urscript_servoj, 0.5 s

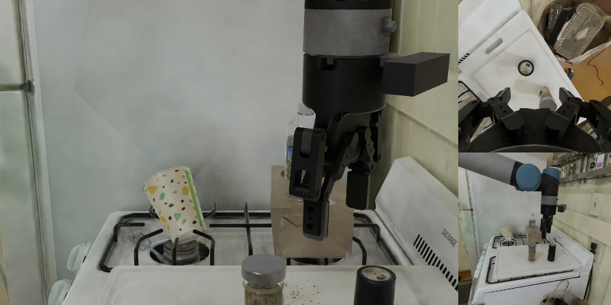R joints -203 -79 95 -106 -90 26, 565 -95 221, 0 0 -100, -76 -65 0, 85. Camera 347 -569 429, 22 94 -27, 97 -23 0
servoj([-3.5439, -1.3829, 1.6637, -1.8567, -1.5727, 0.4551])
rq_move(0)

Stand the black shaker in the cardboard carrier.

servoj([-3.5389, -1.2753, 1.6019, -1.8997, -1.5733, 0.4771])
